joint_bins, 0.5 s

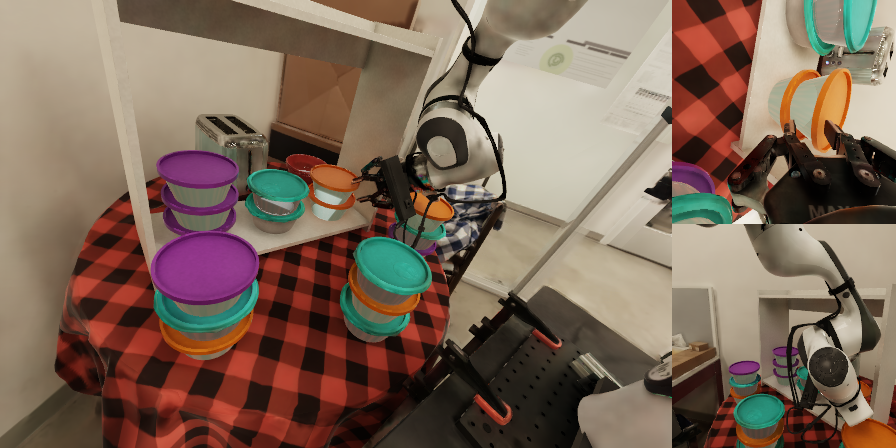R joints 7 40 -21 -121 135 140 -58, 627 -114 156, 74 20 -64, 62 18 77, 44. Camera 178 415 494, 57 -61 -56, -59 -77 24

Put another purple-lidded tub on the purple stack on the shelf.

147 90 132 86 111 124 113 127
